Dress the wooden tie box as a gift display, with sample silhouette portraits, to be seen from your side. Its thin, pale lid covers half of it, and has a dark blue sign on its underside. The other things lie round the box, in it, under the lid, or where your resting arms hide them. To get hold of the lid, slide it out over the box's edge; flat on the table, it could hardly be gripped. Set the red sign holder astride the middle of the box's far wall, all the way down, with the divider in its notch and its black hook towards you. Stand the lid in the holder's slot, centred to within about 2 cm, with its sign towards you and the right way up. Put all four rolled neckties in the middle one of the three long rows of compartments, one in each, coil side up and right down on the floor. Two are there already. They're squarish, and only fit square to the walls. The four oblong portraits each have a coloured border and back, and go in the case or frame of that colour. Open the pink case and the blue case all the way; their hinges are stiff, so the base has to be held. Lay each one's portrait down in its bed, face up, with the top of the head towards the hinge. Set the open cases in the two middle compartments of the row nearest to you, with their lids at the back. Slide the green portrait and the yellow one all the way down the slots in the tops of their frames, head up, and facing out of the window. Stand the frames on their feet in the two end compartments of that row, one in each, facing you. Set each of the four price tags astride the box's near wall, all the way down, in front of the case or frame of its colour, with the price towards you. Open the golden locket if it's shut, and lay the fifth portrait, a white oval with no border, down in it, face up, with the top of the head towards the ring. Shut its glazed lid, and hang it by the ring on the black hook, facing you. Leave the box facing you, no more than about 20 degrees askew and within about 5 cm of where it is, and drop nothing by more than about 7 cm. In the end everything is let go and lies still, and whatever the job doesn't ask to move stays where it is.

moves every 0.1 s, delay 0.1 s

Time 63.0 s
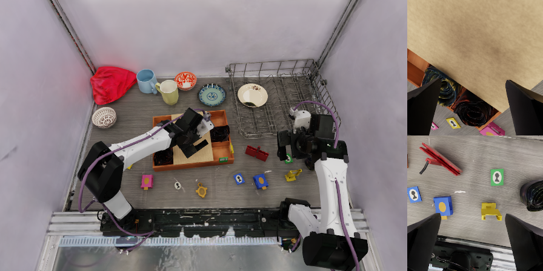C560 R577699347490582556598500519085 L478721368515588546553532421084

L512493473496519523500
L511493473496519523500
L508498475497518522500
L506501478498516520500
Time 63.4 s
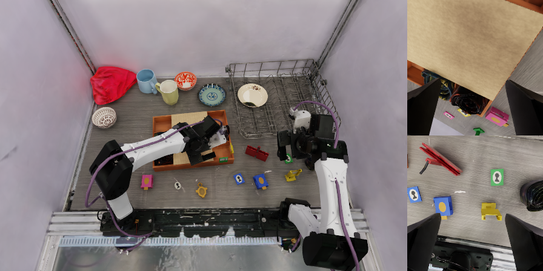C560 R577699347490582556598500519085 L484721360507592540530536412084

L502503483499513517500
L499504491500508512500
L498503498501505508500
L497503503501502504500
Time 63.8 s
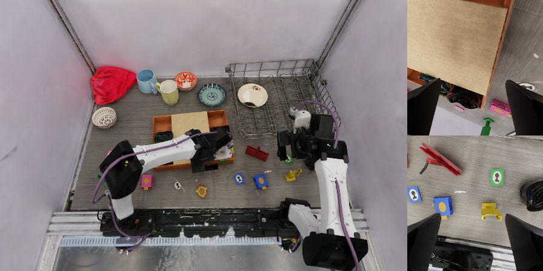C560 R577699347490582556598500519085 L486724354499593537514537408084

L497504503501501503500
L498506502501501503500
L498509502501501503500
L496511501501501503500
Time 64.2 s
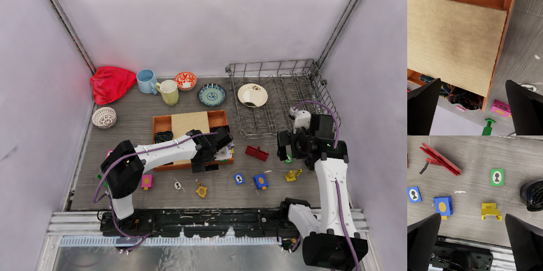C560 R577699347490582556598500519085 L487725354498593537513537408084

L496510501501501503500
L496506501501501503500
L498502502
L497501502501501503500
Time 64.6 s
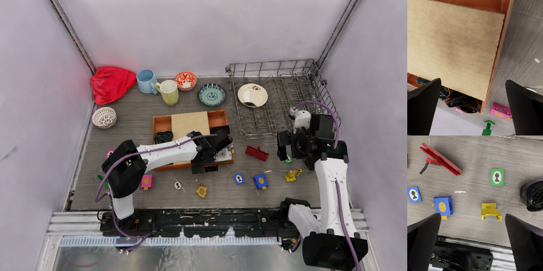C560 R577699347490582556598500519085 L486727354498593537512537408084

L497501501501501503500
L497501501501501503500
L497501501
L498501500
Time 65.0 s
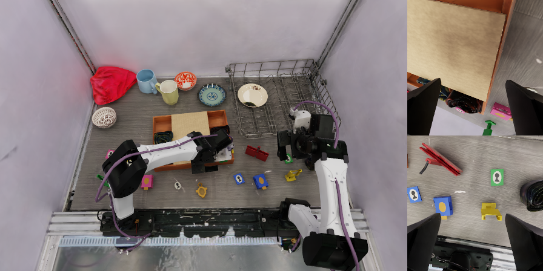C560 R577699347490582556598500519085 L486727355497593538512538408084

hold
hold
hold
hold
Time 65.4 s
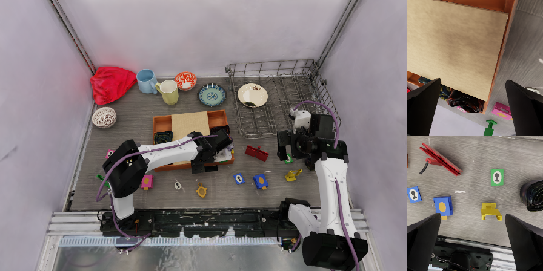C560 R577699347490582556598499519085 L486727355496592538511539408084

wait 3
L497510502
L496520506
L497524507499500500500
L501523508
L504518509
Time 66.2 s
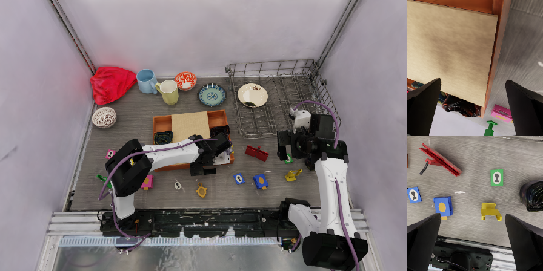C560 R577699347490582556598499519085 L484733354494593537508537408084

L504514508501500496500
L504509507501499496500
L503507505500499497500
L503506504499499497500
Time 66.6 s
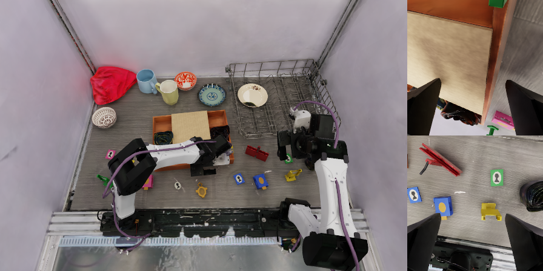C560 R577699347490582556598499519085 L484736355494592539508539408084

L503507503498499497500
L504507493498499497500
L506506483498499497500
L506506474498500497500
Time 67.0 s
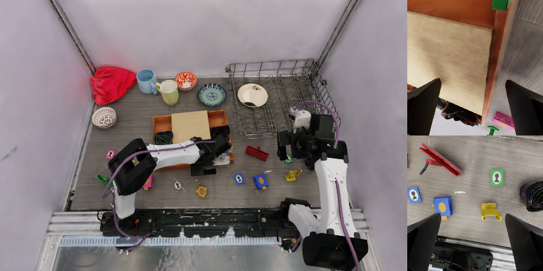C560 R577699347490582556598499518085 L484736356494591540508540409084

L505505466497499498500
L505505458495499497500
L505504455494498496500
L502504463493498496500
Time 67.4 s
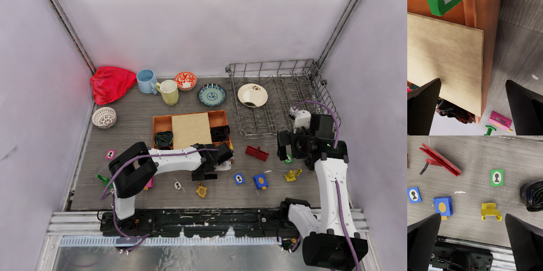C560 R577699347490582556598499518085 L486736351493589545506545411085

L501504465492497496500
L500503468491497497500
L500503467491497497500
L499503469491498498500
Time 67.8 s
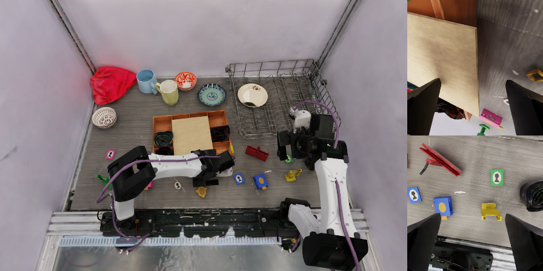C560 R577699347490582556598499518085 L487736345495589545507546411085

L498503474492498498500
L497504478492498498500
L497503481492498498500
L497503482492498498500
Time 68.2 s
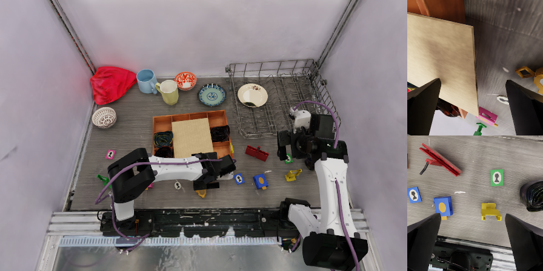C560 R577699347490582556598499518085 L487736343495589545507545411085

L497503482492498498500
L497503482492498498500
L497500484492498498500
L498496486492499498500
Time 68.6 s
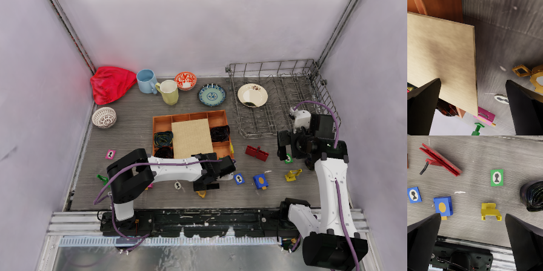C560 R577699347490582556598499518085 L487736341495590544508544411085

L498493490494499499500
L499489494496500500500
L500490497
L502491500
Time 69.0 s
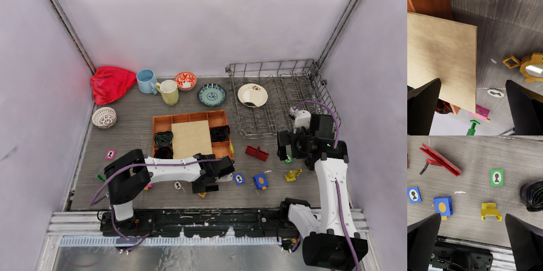C560 R577699347490582556598499518085 L486736338495592539509539408085

L505490503
L506490506502500497500
L507490507502500497500
L508489508503500497500
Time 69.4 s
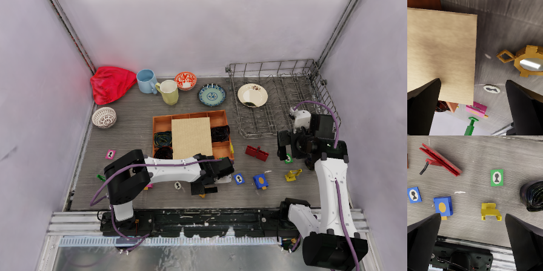C560 R577699347490582556598499518085 L485736336493593536509536407085

L508489509504500497500
L507490509504500497500
L506492508503500497500
L505494507503501498500
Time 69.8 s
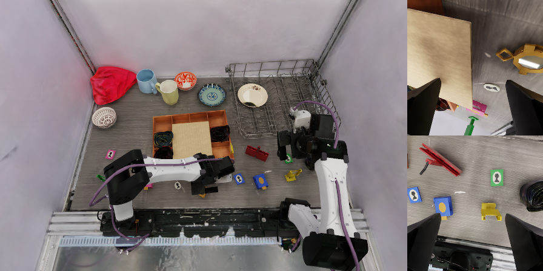C560 R577699347490582556598499518085 L485735336494593535509536407085

L505495506503501498500
L503497505
L502498504
L501499504
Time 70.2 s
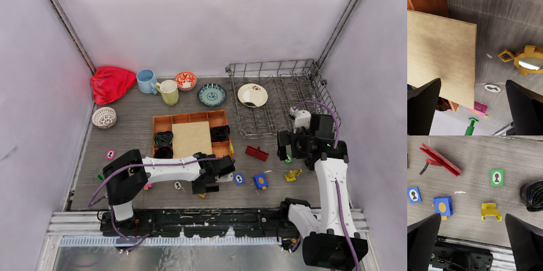C560 R577699347490582556598499518085 L487734337496593536510536407085

L500500503
L500500502
hold
hold
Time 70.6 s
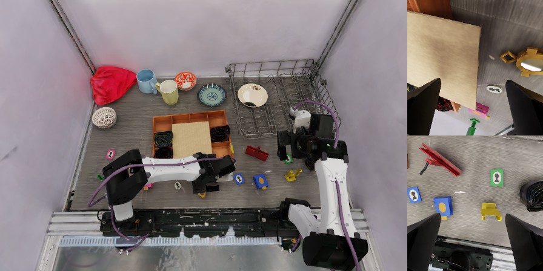C560 R577699347490582556598499518085 L487734337497593538509538408085

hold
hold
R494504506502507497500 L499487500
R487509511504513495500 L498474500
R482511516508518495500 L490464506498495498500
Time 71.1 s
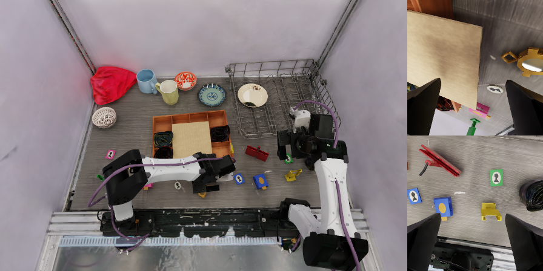C560 R576699348492581557599498517085 L487733338497592538509538408085

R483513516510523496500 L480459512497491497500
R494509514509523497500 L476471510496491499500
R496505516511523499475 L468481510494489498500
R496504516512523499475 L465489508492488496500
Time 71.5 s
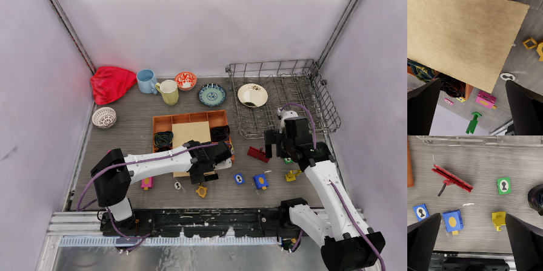C560 R568702351501577563600494505082 L484720343499592540519540410085

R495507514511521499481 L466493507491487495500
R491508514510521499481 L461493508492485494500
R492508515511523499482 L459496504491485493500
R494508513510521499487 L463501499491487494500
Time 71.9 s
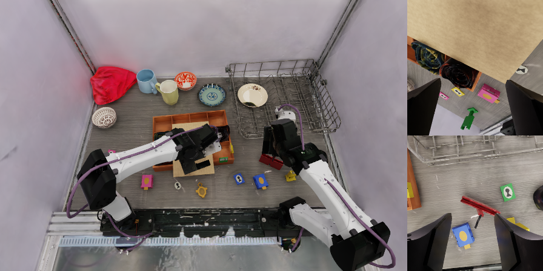C560 R563702355511570570599495489050 L475714350501592539536536414085

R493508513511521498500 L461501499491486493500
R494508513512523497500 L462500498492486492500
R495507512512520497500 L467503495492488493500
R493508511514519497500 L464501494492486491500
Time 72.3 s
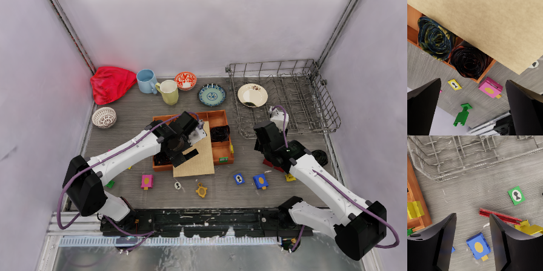C560 R558704359522565573597496474043 L463710354503592538553531421085

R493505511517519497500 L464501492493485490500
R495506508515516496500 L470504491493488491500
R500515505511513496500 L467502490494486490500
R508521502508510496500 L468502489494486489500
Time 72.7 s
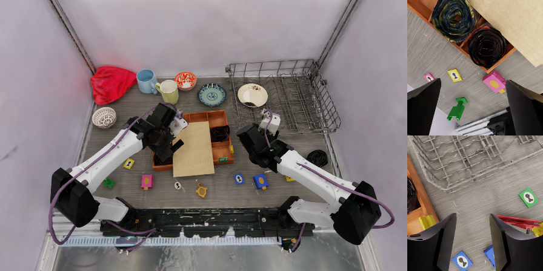C560 R552706362531556577593500463043 L451706356505591540568526431085

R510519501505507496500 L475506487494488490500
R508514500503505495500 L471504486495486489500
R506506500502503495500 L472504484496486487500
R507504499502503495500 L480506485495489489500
